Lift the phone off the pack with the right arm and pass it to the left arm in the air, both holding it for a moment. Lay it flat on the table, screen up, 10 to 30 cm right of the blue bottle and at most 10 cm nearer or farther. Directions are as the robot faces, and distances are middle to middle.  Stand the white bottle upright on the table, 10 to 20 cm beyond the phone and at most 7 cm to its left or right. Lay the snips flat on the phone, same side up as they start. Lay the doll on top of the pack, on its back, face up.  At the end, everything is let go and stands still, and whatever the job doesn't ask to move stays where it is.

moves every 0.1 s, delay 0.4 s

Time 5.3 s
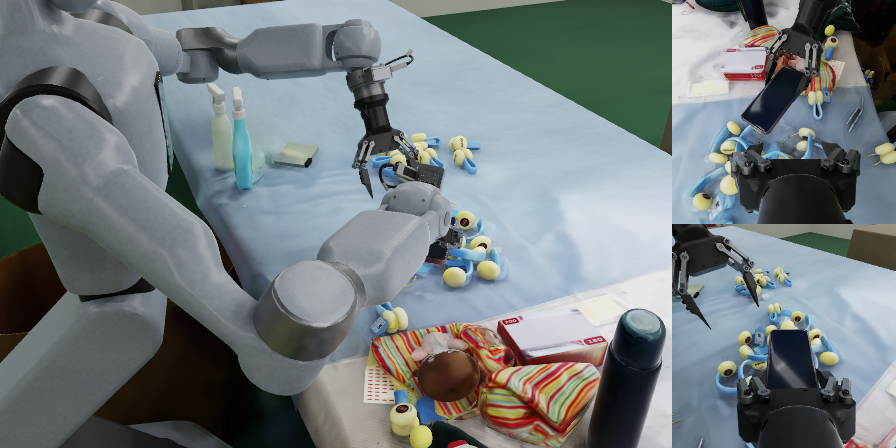C533 R546681521517565574597501477075e493620385 L533671544521585452405506469090e431621606

R496499508500492499490 L500501502
R500499502500497500490 Le500491503
R500498501 Le500491503
R501498499 L500500503
R501498499
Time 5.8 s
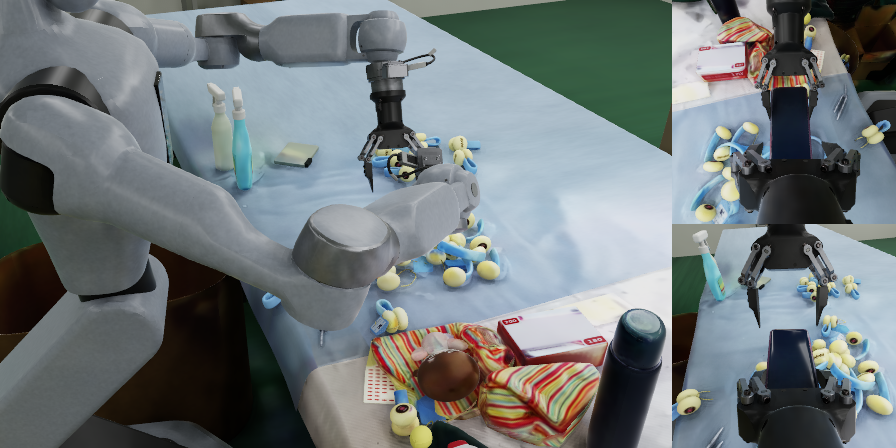C533 R535680532488565575599501515075e502612398 L534670544509589455401501483090e442613604

R500498499
R501498499
hold
hold
hold
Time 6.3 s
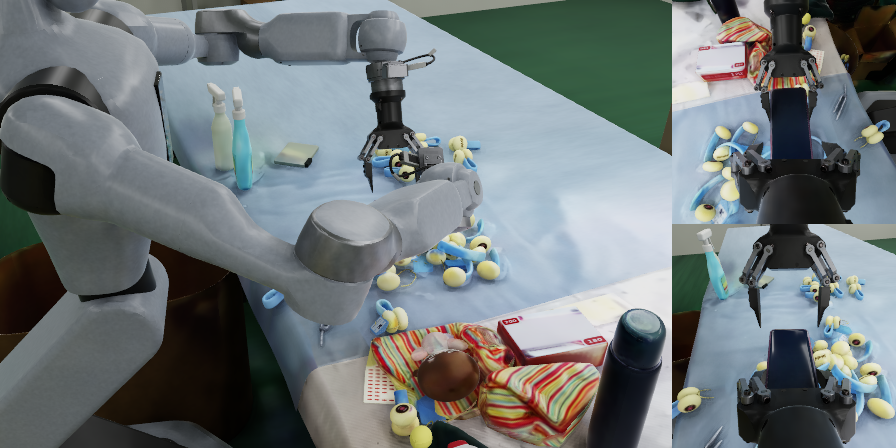C533 R534680533486565574598501518075e503611400 L534670544508589455401501483090e442611605

hold
L501507498
L502514496500499500500
L502522491
L502525489e505498498
L501521490e505494499
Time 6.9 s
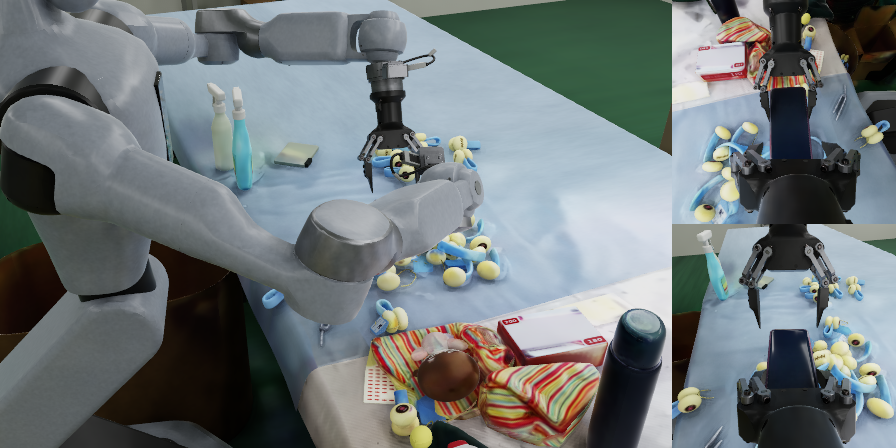C533 R535680532486565574598501518075e503611400 L534670544508589455401501483090e442611605

L499515495
L500507497501500501464
L499503497500500501464
L500500498500500500474
L500500499500500500480e500494502
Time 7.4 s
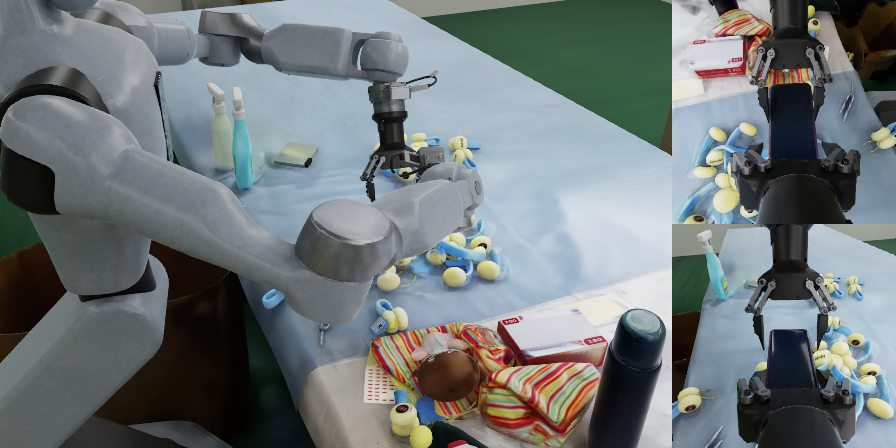C533 R535680532486565574598501518075e503611400 L535679541509589455402501482090e443612604

L500500499500500500480e500494502
L500499500500500500480
hold
hold
hold
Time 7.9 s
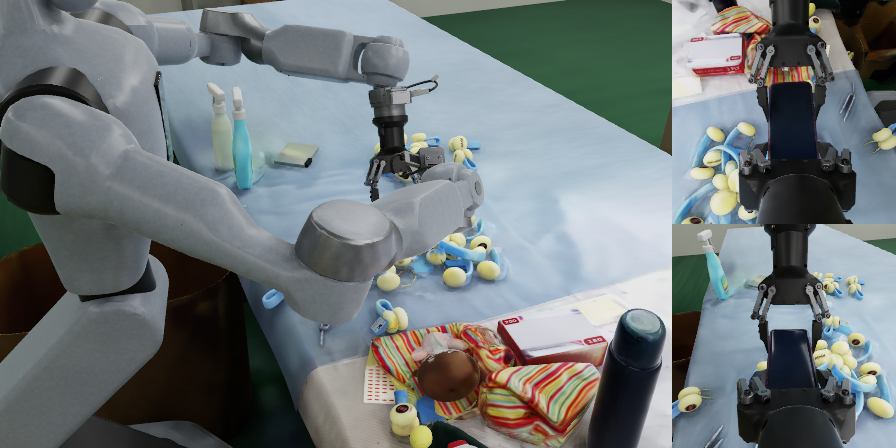C533 R535680532486565574598501518075e503611400 L535681540508589456402500482074e444611604

hold
hold
hold
R500500500500500500516
R500500500500500500516
R500500499500500500513
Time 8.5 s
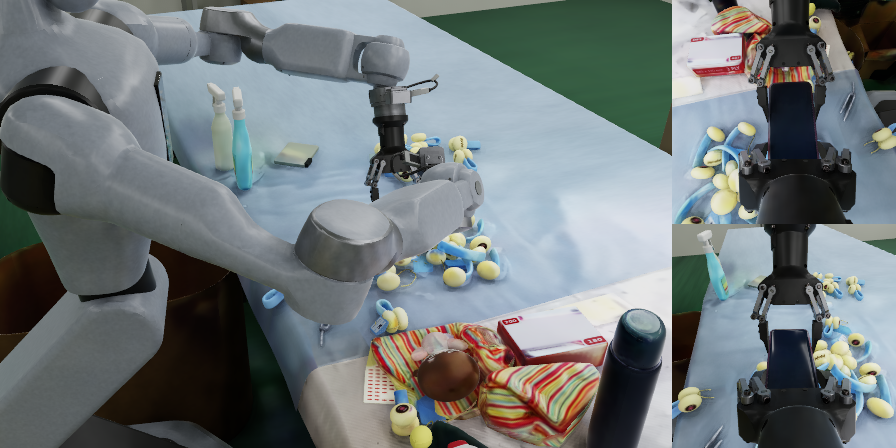C533 R535680532486565574598501518075e503611400 L535681540508589456402500482074e444610604

hold
R500496493 Le501491502
R502491487 Le501489503
R504484477499504501500 L495500510
R505479471499508502500 L490501516
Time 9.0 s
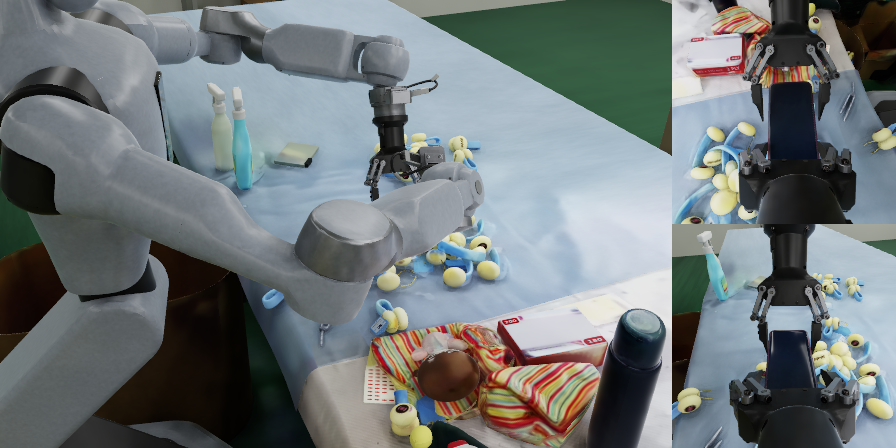C533 R535679532486565575598501518089e503611399 L535681540508589456402500482074e443610604

R504485475499514503500 L475505528500493500490
R502493481498519505500 L462508533500488500490
R496500485498521507500 L449514534500483501490
R498500486498522507500 L444516528499480500490
R497501486498522507500e489504483 L439519526499479501490
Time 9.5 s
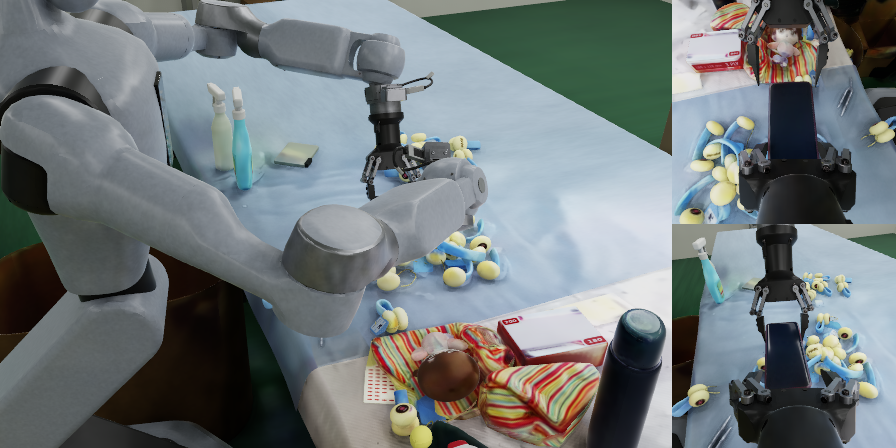C533 R537674524490566575599502512089e500608391 L533681543509589456402501482074e441607606

R498500487498523506500e491501487 L439519526499479502490
R498502485496523506500 L439519526500479501490
R496501487497522507500 L438520527500478501490
R498500487498522506500 L437522525499479502490
R500501486498523506500e502494500 L439523525499479502490
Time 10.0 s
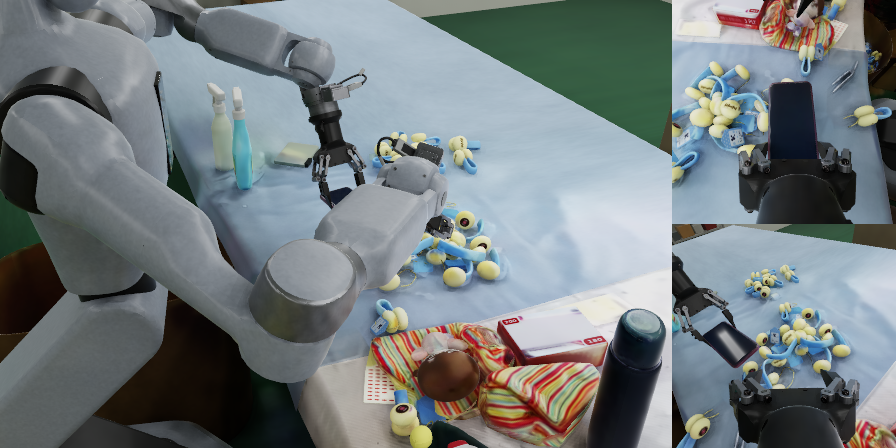C533 R540672515516569570593514465089e493612379 L508688563525589462415502447074e405596615

R499501487498523507500e507488503 L447527522499483502490
R501501485497522506500 L454531519498488502490
R499501490498519505500 L465535516498493502490
R499501492498516504500 L471538518500496502490
R499501495499510503500 L481531512
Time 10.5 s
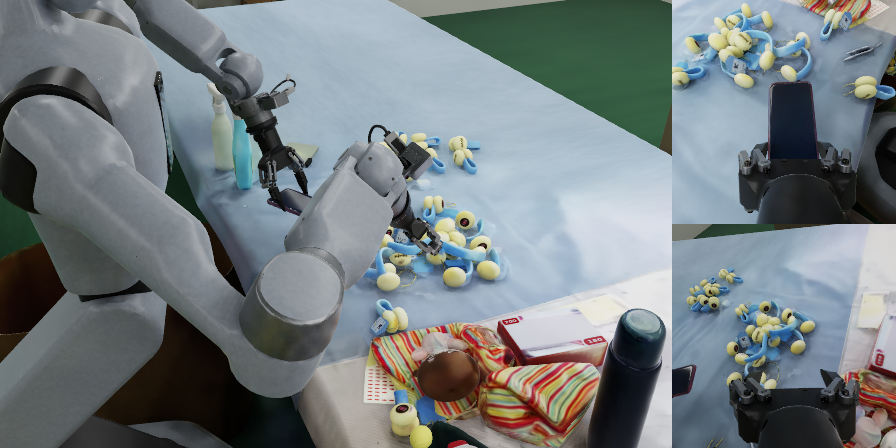C533 R541673507536576554565522427089e491615378 L480697578538589474440503420074e382574611

R499500498500506502500 L487524507e511505504
R500500498500503501500 L494515504
L496511503
L499506503
Re502496500 L498504503
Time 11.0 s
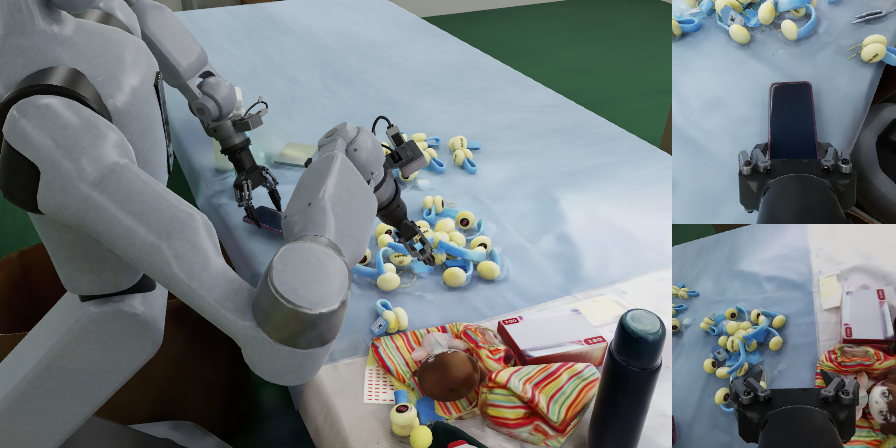C533 R542673501543581540539523411089e493615381 L466712584538589476445501416074e383572611

Re502496500 L498502502
L498502502
L498502502
L498502502
hold
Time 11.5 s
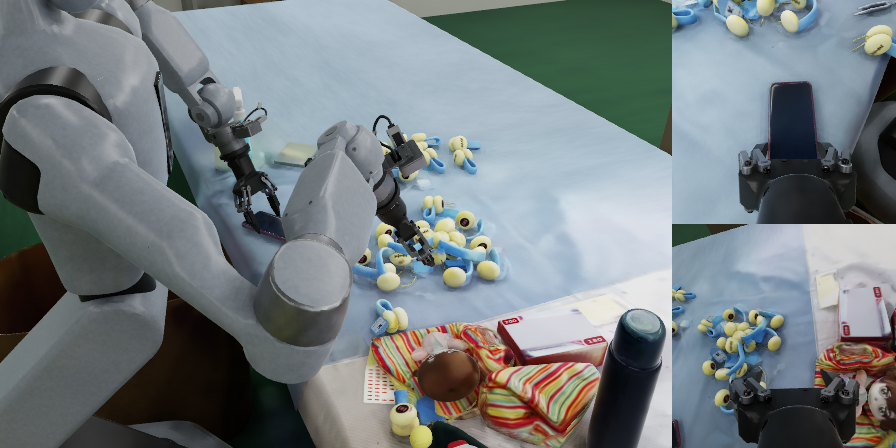C533 R542673501544581539538523410089e494615382 L466715585538589476445501416074e385574612

hold
hold
hold
R500501499500502501477 L500500500500500500516
R500502498499504501477 L499500500500500500516
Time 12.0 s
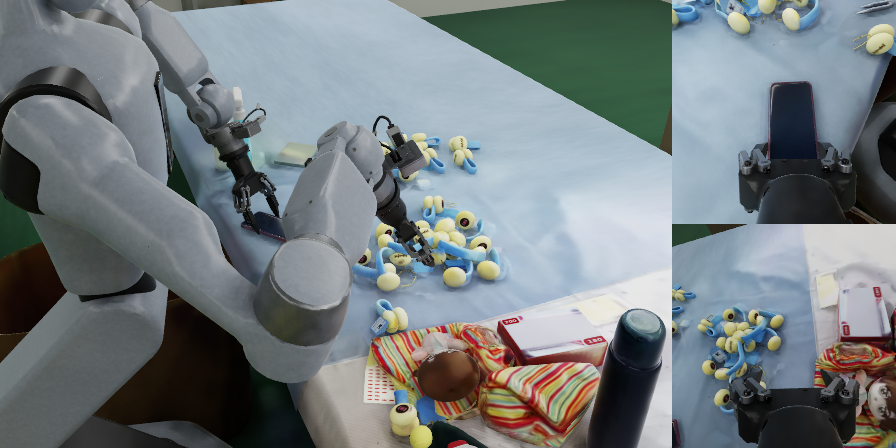C533 R542674501543581539538523410089e494614382 L465716585538589476446501416074e385574612

R501504495498508502484 L499499500500500500513
R501506494499512503500 L498499500
R502508491499515504500 L495492502
R501510490498518506500 L492486504
R502510490498519506500 L481474509499498498500
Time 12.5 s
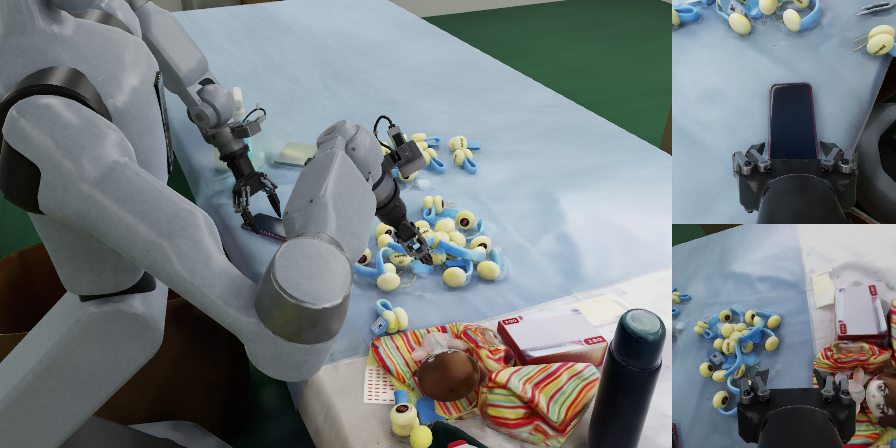C533 R542674500544582537535523409070e494614382 L466715585539589476447501415085e385574612

R502510490498518505500 L472466512499496496500
R502511488498518505500 L454469517498493495500
R501510489498519506500e510492516 L445473515497492493500
R502510489498519506500e512486516 L436478519497490492500
R505508487497519504500 L435480520497489491500e491471480
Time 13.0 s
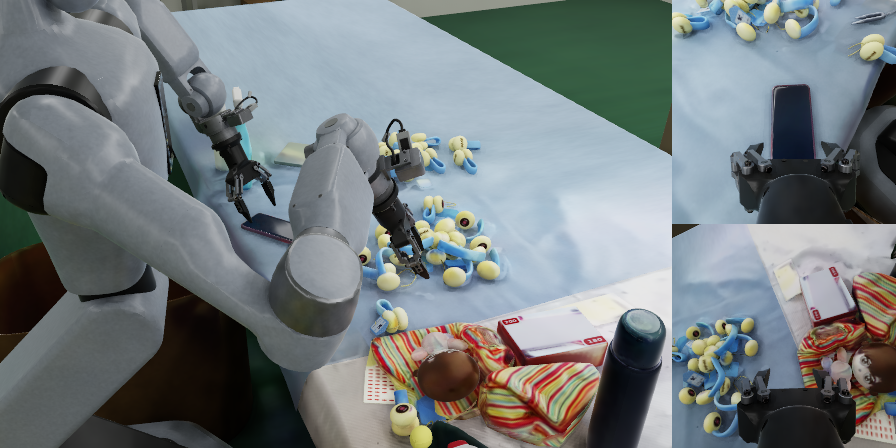C533 R543678495546587520503521402067e497618390 L461707588542588477448502414089e380565608

R502511487497519505500 L435483526497488492500e490483484
R501511489497518506500e509490516 L438484528497488492500
R501510488497519506500e509485515 L448486535498489492500
R505508486497519504500 L455489539498490493500e450517476
R502510487497519505500 L466491547498491492500e440528472
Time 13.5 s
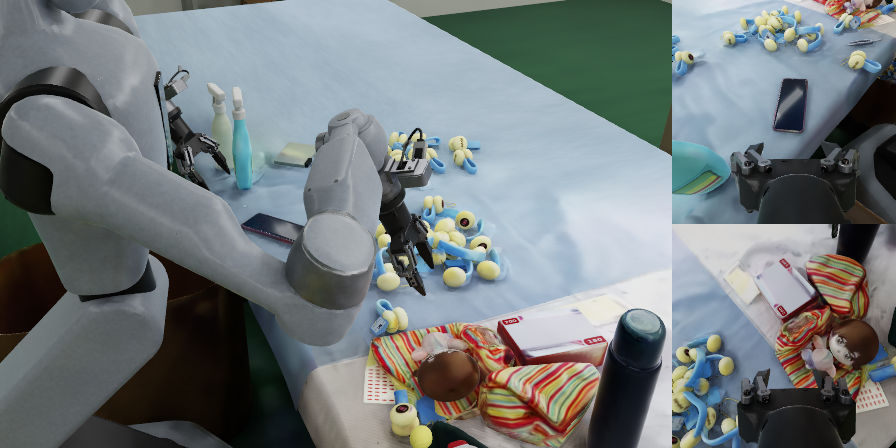C533 R544683489541591502467517407067e501615397 L435692597560577480463504407089e369548596

R502510487497519506500e509479515 L476492553499490491500
R504508488497517504500 L485496559500491492500
R505507489498516503500 L488499562499492493500e479541499
R501507491498513504500 L497501566499494493500e483549503
R502505492498511503500 L502501572500493493500
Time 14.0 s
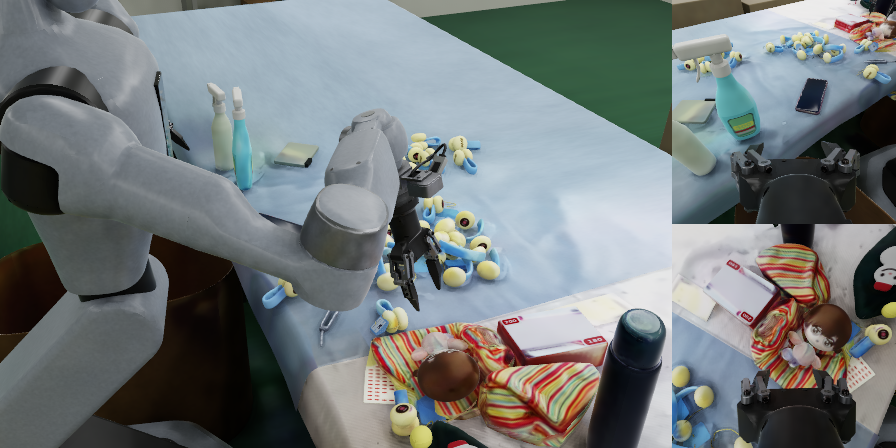C533 R544689483529595486436508423067e505610405 L413685616575565488482502402089e353553588

R501503495499507502500 L504503565500494494500
R500502497499504501500 L502503557500495495500e500550507
R499501499 L500503541500496497500e496541500
L501499528501496497500
L498500512
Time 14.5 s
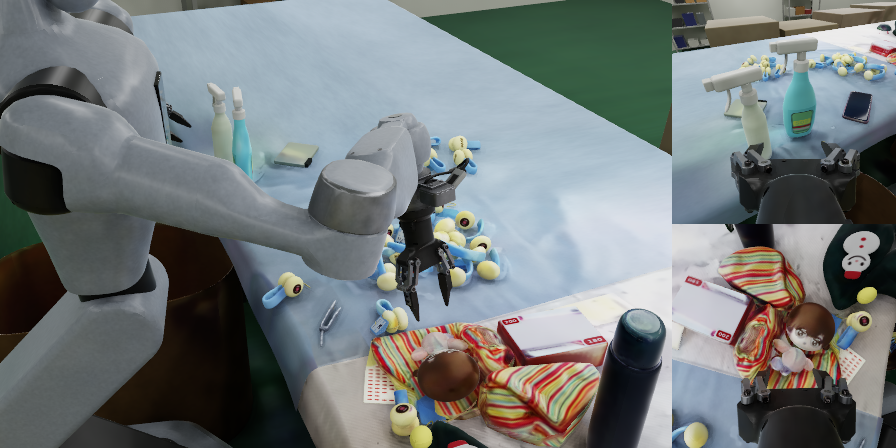C533 R546692479519595477420502440067e507604410 L411684647584554496495501400089e346574590

R498500500 L499501503
hold
hold
hold
hold
